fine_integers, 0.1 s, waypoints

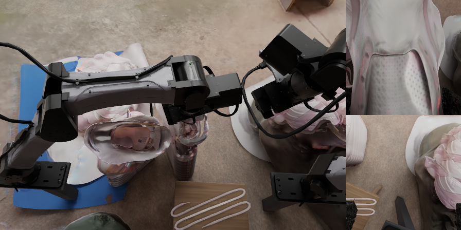R 167 -253 566, 34 0 -94, 44 -89 16, 93. L 177 -44 480, 41 1 -91, 33 -93 14, 82. Camera -161 -20 1085, 46 2 -89, 5 -100 0
16658,-25312,56583,29254,7205,5118,9297,17742,-4438,48020,29565,5524,6323,8223

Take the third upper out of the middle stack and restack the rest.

16691,-25337,56642,29255,7138,5149,9396,19310,-3329,54752,28851,5786,6422,7652
